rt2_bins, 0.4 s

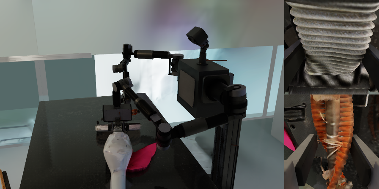R 497 -77 100, 7 57 -82, -10 -81 -57, 30. L 586 63 66, -6 -28 -96, 99 -16 -1, 47. Base. Head 0 40. Camera 826 1521 812, -24 -91 -34, -97 25 0

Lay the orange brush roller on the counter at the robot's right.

0 140 92 130 107 123 127 197 127 130 128 128 130 128 14 128 128 128 128 128
